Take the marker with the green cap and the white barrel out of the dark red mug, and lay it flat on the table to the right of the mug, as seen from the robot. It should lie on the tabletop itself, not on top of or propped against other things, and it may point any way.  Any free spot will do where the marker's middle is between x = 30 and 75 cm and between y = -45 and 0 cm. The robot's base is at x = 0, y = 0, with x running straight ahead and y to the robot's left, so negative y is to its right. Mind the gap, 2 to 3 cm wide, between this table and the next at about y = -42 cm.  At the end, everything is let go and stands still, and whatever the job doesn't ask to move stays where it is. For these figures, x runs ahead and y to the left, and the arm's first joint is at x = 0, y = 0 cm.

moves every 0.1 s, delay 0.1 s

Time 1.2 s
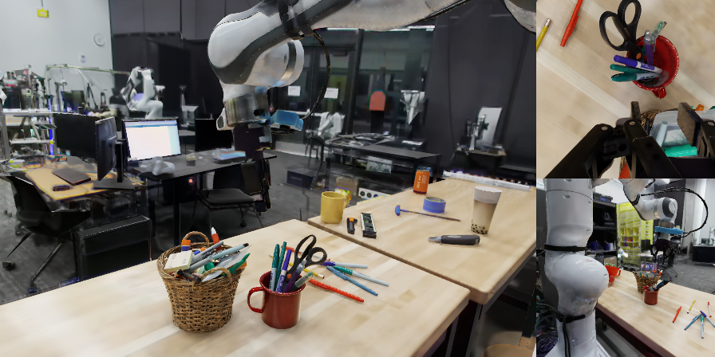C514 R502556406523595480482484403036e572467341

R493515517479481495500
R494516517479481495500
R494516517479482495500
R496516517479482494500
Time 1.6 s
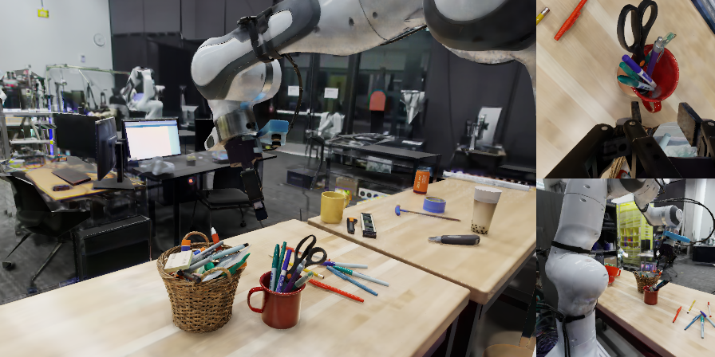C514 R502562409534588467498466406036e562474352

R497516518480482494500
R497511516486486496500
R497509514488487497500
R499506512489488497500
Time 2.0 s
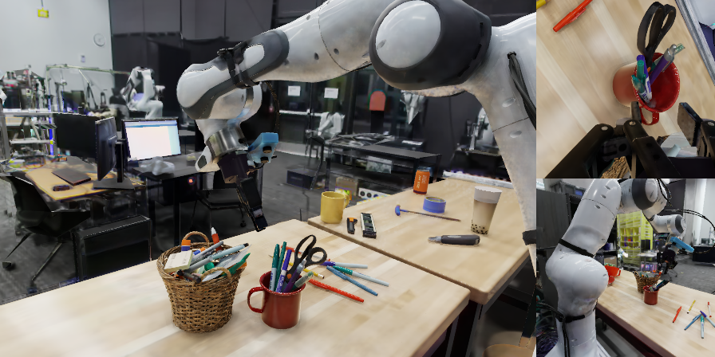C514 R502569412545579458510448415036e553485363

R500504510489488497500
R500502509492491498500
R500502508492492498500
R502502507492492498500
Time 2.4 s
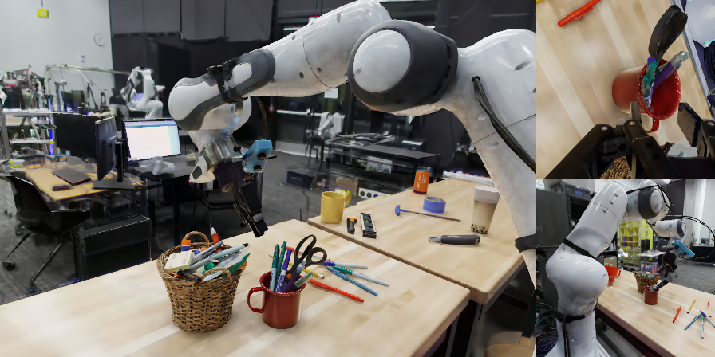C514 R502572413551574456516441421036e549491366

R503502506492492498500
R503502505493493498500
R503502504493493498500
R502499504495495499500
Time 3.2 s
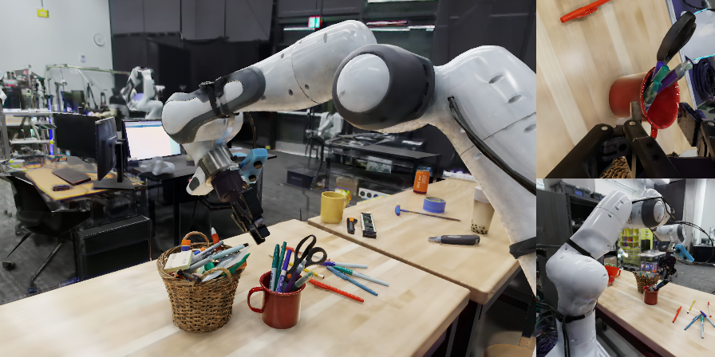C514 R503575413557568454521434428036e545496370

R501494504
R501495503
R500498503
hold
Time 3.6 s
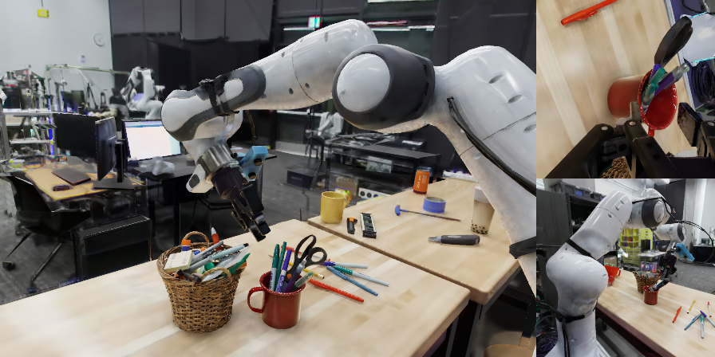C514 R503573414557568454522434429036e545497370

hold
hold
hold
hold
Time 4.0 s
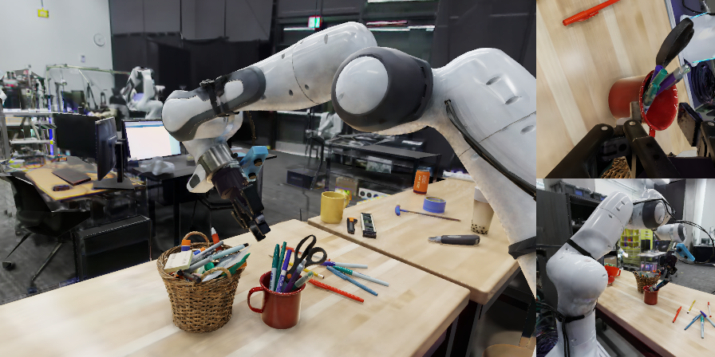C514 R503573414557568454522433429036e545497370

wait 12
R505506495
R508511492
R510513491
R510515490
R510513491
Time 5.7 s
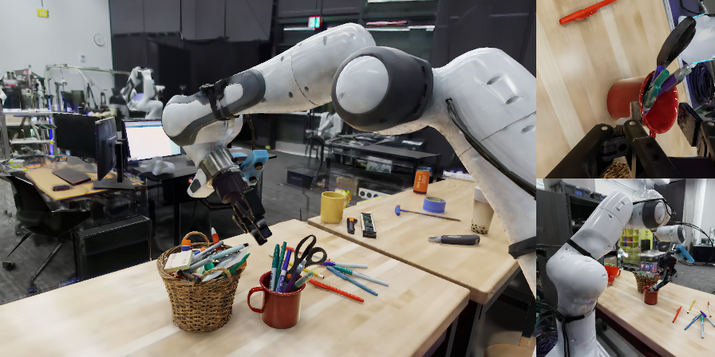C514 R505576413558567453522432430036e546497370

R510511492501500501500
R509508494
R508508494
R508509495502500502500
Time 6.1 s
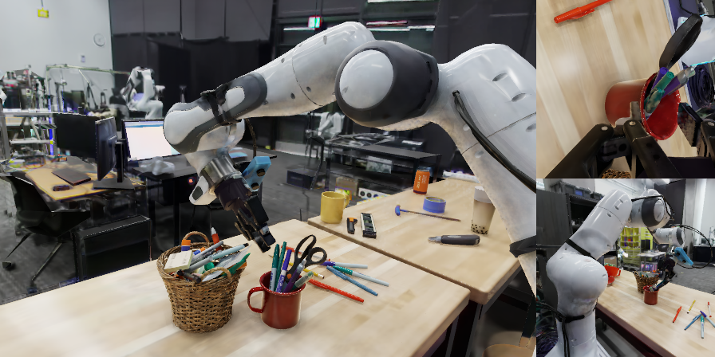C514 R507578410559565453521431431036e546495369

R508509495502500502500
R507508496502500502500
R507506496502500502500
R505505497502501503500
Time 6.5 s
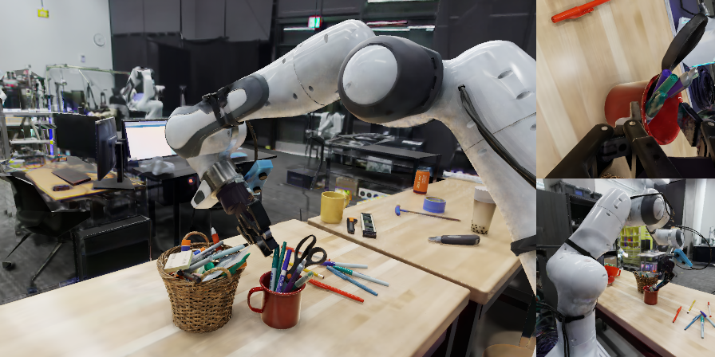C514 R508580409560565453522431431036e547494369

R504504498502501503500
R504503499502501503500
R503503499502501502500
R502503499502501502500
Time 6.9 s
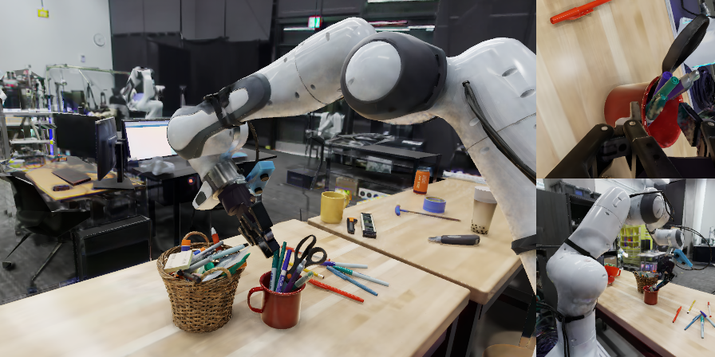C514 R509580409559566454522431431036e548493368

R502503498
R501501498501500501464
R500500498501500501464
R499500499500500501466
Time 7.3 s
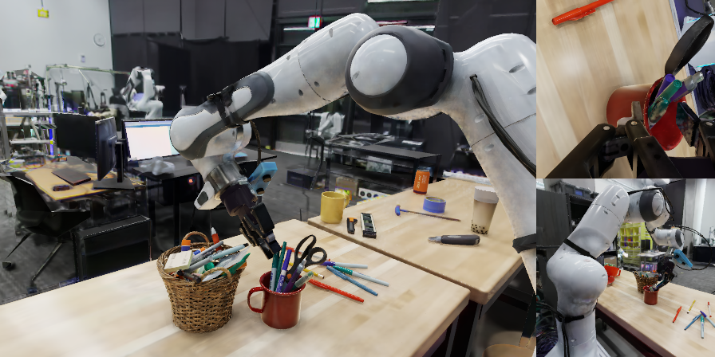C514 R510581409558568455523433430024e549491367

R499500500500501500477
R499501500500501500486
R499501500500501500489
R498501500500501500489
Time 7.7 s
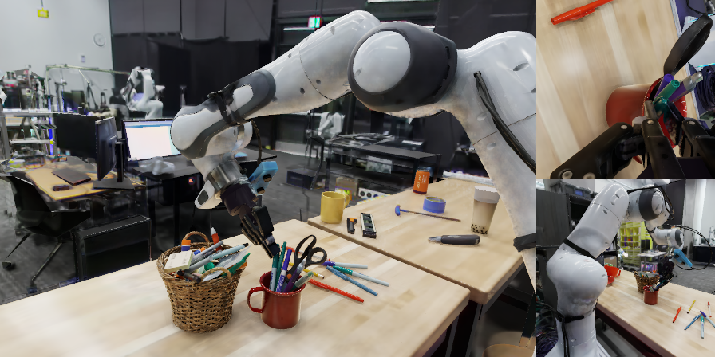C514 R510581409558568455523433429011e549491367

R498501500500501500489
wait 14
R500496503
R502492504
R503483508
R505474511
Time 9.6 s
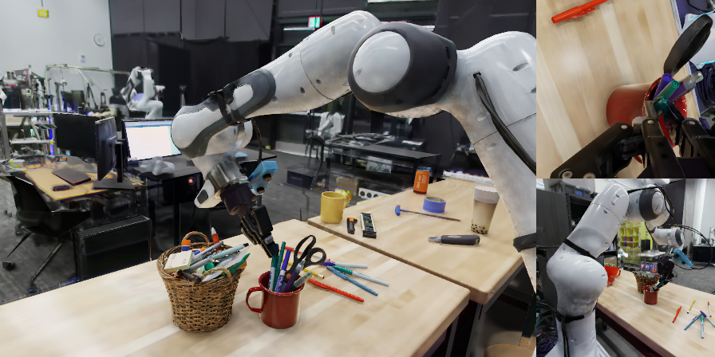C514 R509581409557569454523434429011e549491367

R507463517
R509455523
R509451528499494503490
R508451532500489507490
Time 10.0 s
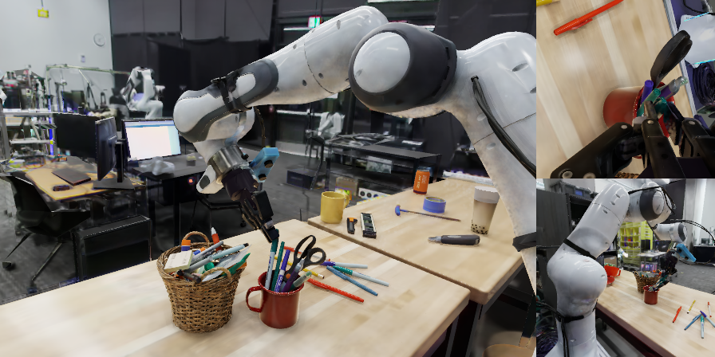C514 R509571414555570454523435428011e550490368

R506457529500484510490
R504461523501481512490
R505471513501485508490
R507480506501489504490
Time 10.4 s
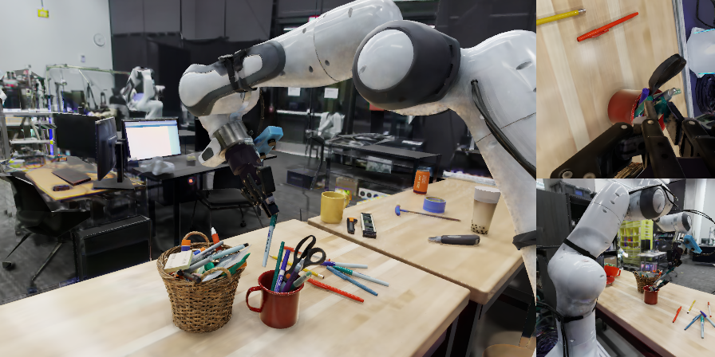C514 R507561422551577461539439431011e552489368

R508489503501492501490
R510495503500494499490
R510497503500495499490
R511497503500495499490
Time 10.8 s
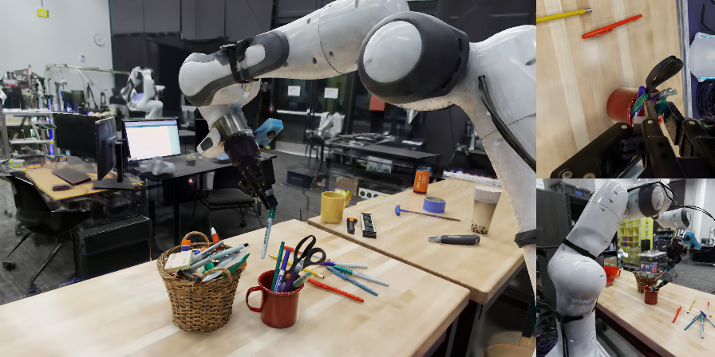C514 R507559422551578463542440432011e553488367

R509497502500496499490
R507497500
R504496499
R503497498
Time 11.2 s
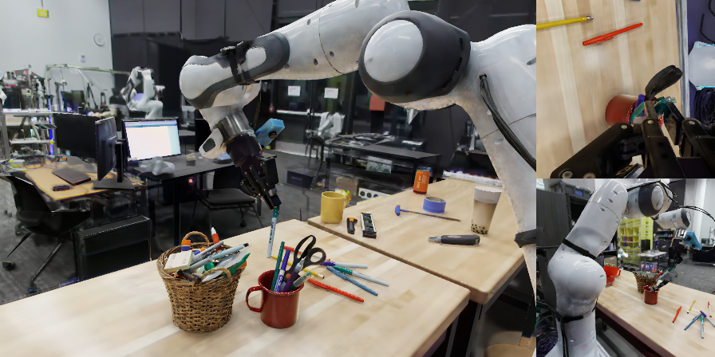C514 R509559423553577464544439434011e553487366

R501498499
hold
hold
hold
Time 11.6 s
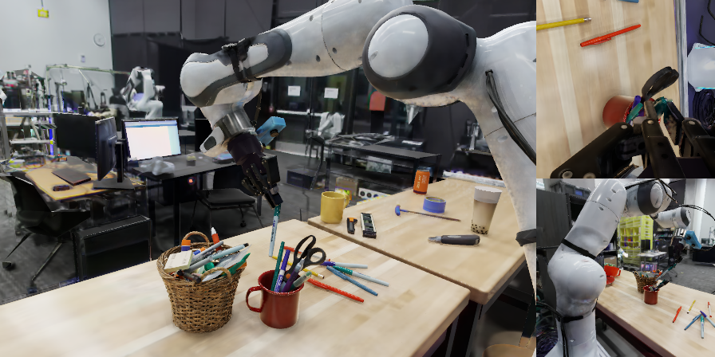C514 R510558422553577465544440433011e554486366

hold
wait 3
R499501506501503504490
R498501512501505509490
R501507517502509515490
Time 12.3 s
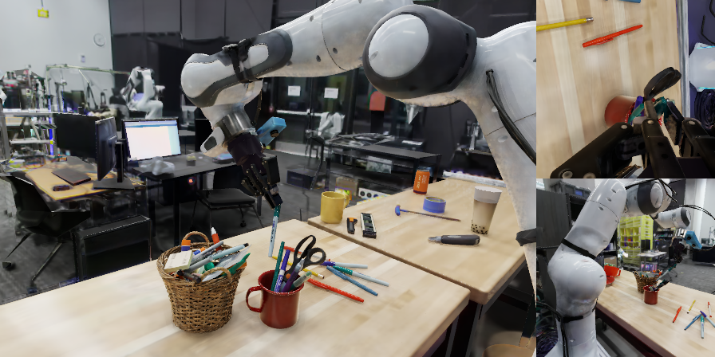C514 R509559424551579466545442432011e555486366

R504512517501512520490
R508517514501513523490
R510521509501514524490
R511523503501514524490
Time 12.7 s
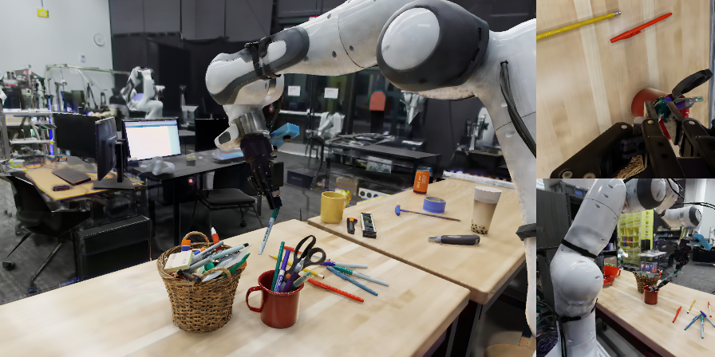C514 R510564432529588463548454425011e562482366

R511525499501514524490
R510526496501513524490
R510527496501513524490
R509527495502514524490
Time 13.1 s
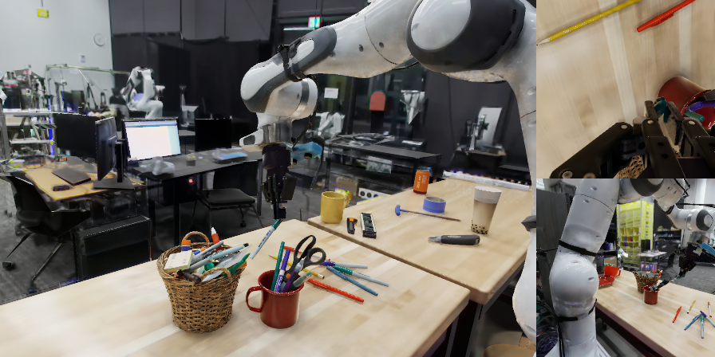C514 R512572435505593463547465419011e569477363

R509527495502514524490
R508526495502514524490
R507525496502514524490
R506525497502514524490
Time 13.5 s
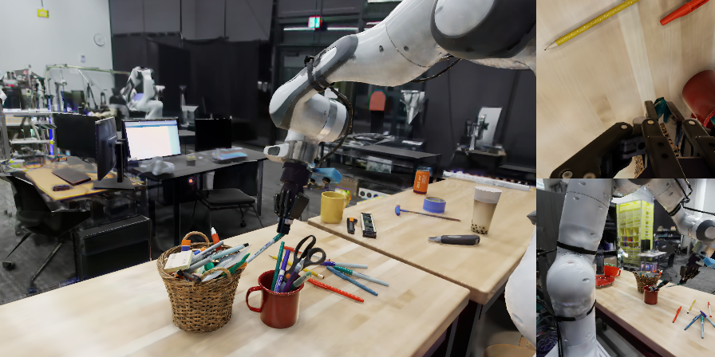C514 R514581436478591466543477413011e576473360

R505525498503514524490
R504525498503514524490
R504525499503514524490
R503522499503513522490
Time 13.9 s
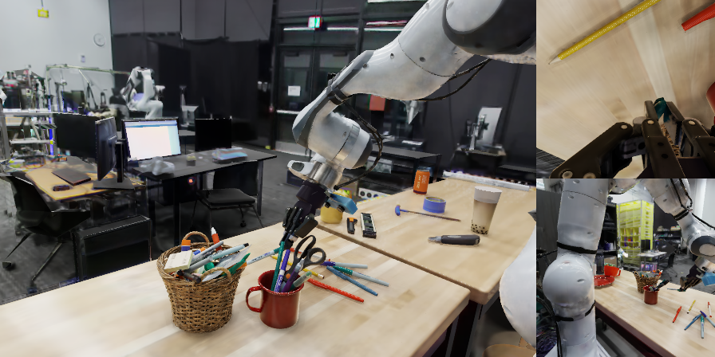C514 R516590436453584473534489407011e579471358

R501520501503512521490
R499519502502510518490
R496518504502508516490
R495514505501506511490
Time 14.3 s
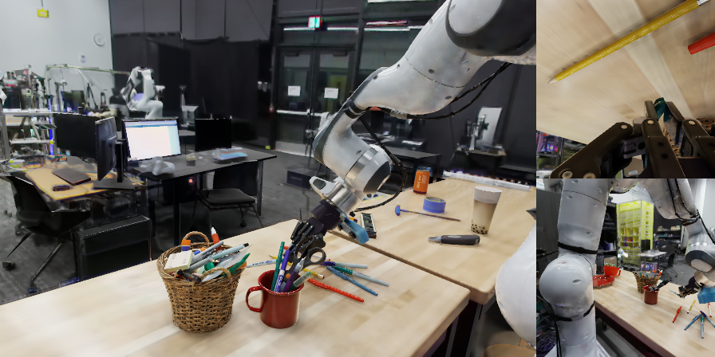C514 R518598435433572482524498403011e581472360

R494513506501503507490
R493511507501502505490
R492510507501501504490
R492510507500501503490
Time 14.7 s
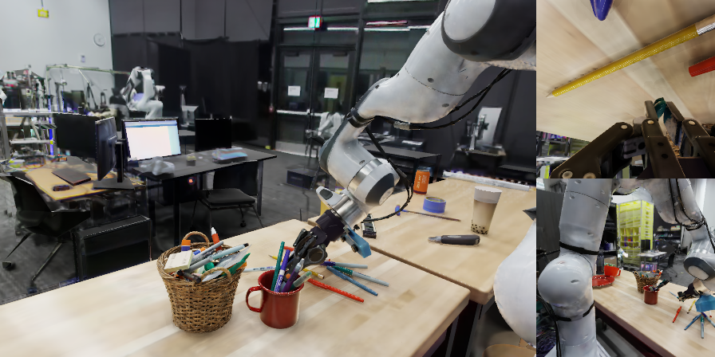C514 R519602434430570484522499402011e582473362

R493509507500501503490
R493509508500501503490
R493509509500501503490
R493508509500502503490
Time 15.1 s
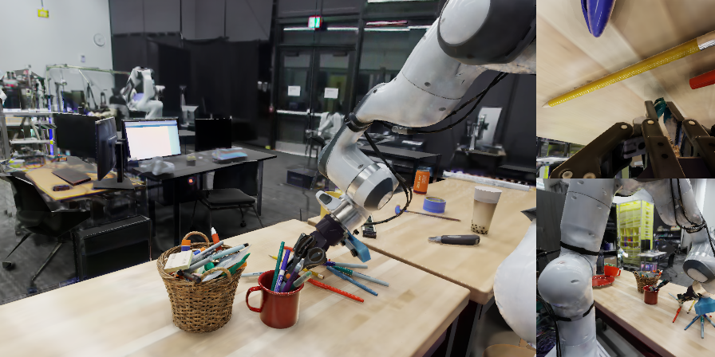C514 R519605434431570483522499403011e581474364

R492505510500502503490
R492503510500501503490
R492501510500501503490
R492500510500501503490
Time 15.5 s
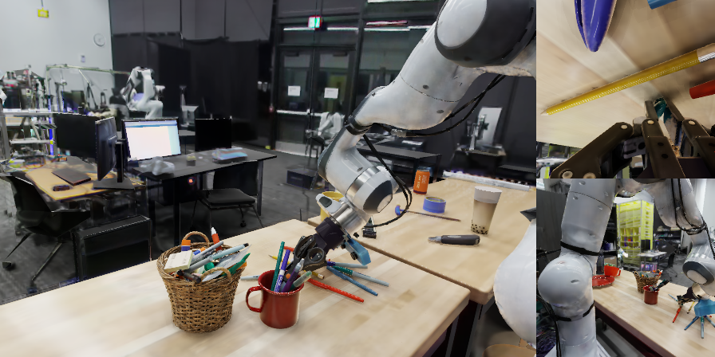C514 R519606434430570484522499402011e581475365

R492500510500501503490
R492500510500501503490
R493501509500501503490
R495501506
R497500503
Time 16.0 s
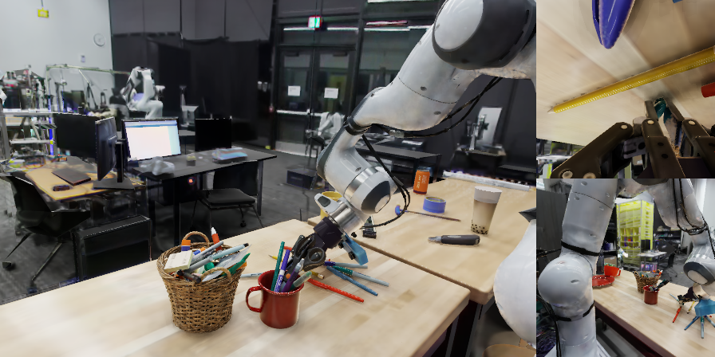C514 R517606436429569485521500402011e581475366

hold
hold
R500500497
R500500497
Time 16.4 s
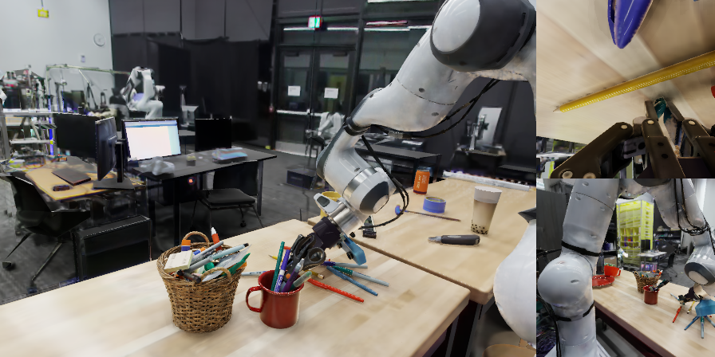C514 R517606437428568485520500402011e581476366

R500500497
R500500497
R500500498
hold
hold
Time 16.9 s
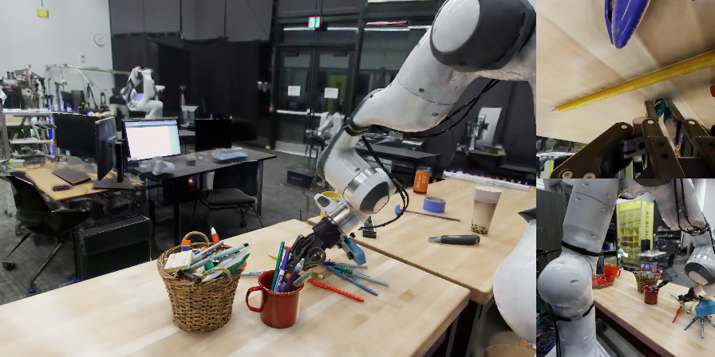C514 R517606437428568485521500402011e581476367

R501500499500500500517
R501500499500500500517
R501500499500500500517
R501499499500500500509
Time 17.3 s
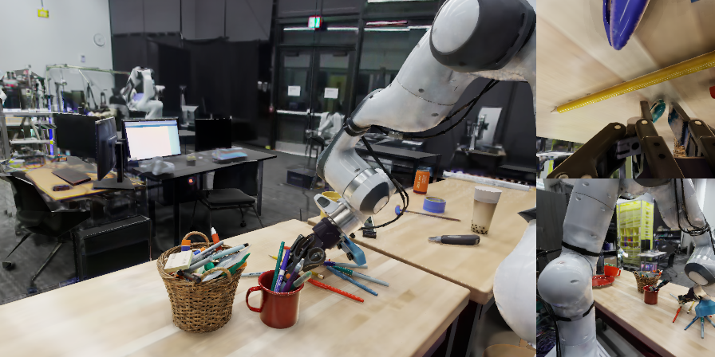C514 R517606436428568484521499402024e581476367

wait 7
R501491500
R501484500
R503469500
R506457500
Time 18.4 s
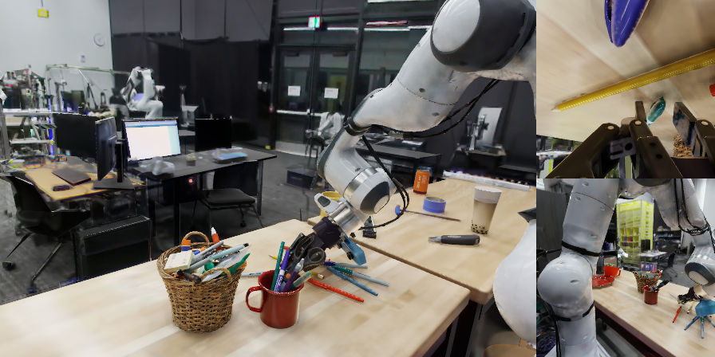C514 R516604437428567485521500402028e581475365

R511447500499500499540
R515442498499500498540
R515450497499501497540
R514460495498501497540
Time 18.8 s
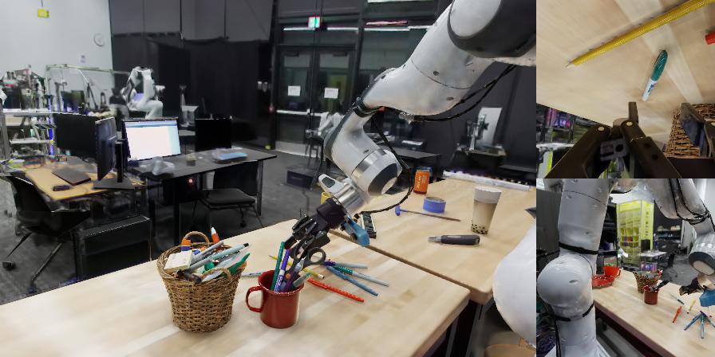C514 R519589439427566485522502402049e583471358

R510476494498501497533
R507489493497501497524
R505498494497501497515
R504501495497500497506
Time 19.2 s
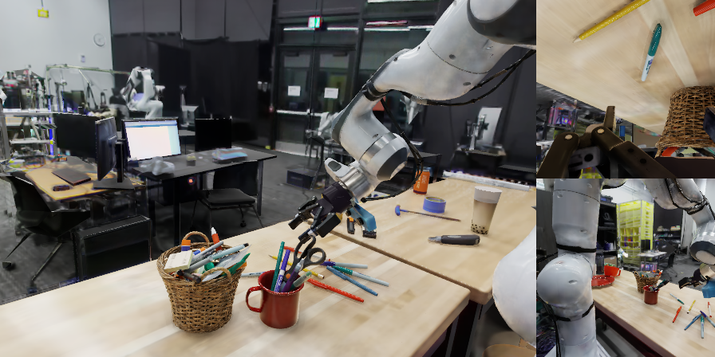C514 R520583438427567486521502402080e585468353

R503501496498500497500
R503500497498500497500
R502499498
hold
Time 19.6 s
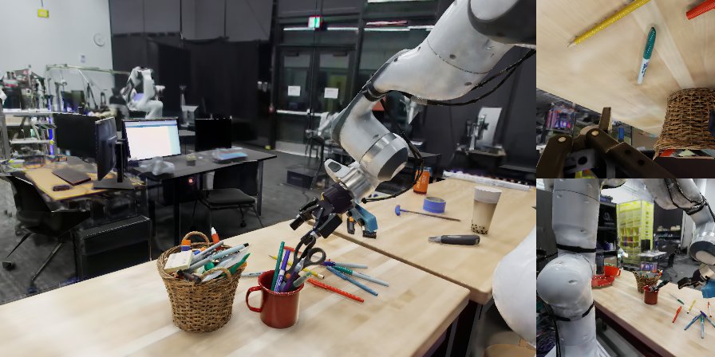C514 R521584437428568485521500402083e585468353

hold
hold
hold
hold
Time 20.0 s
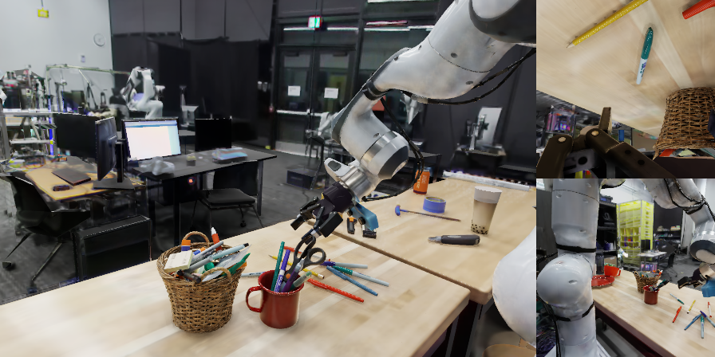C514 R522583437429568484521500402083e585468352

hold
hold
hold
hold
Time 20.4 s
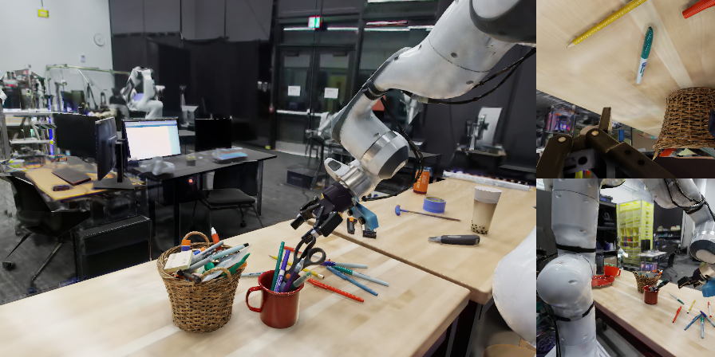C514 R521583437429568484521500402083e585468352

hold
hold
hold
hold
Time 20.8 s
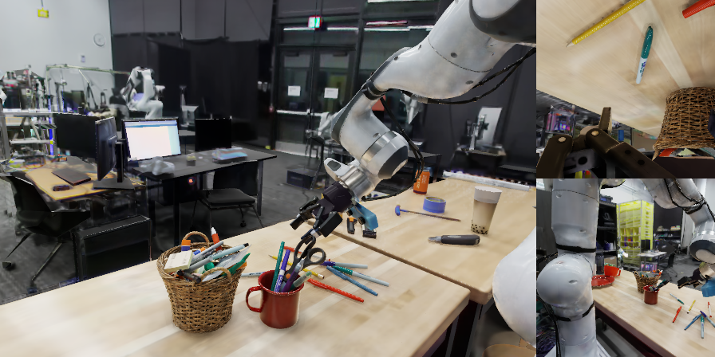C514 R521583437429568484521500402083e585468352

hold
hold
hold
hold
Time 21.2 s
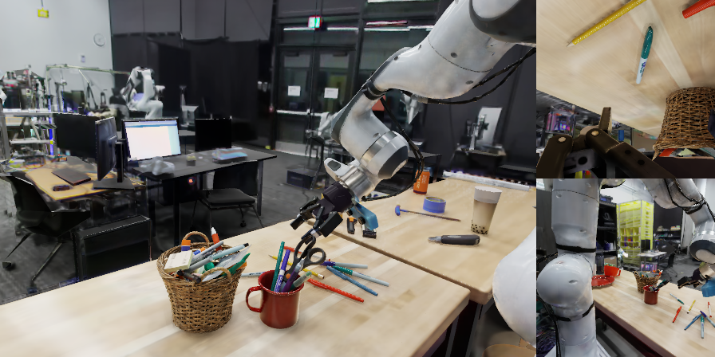C514 R521583437429568484521500402083e585468352

done
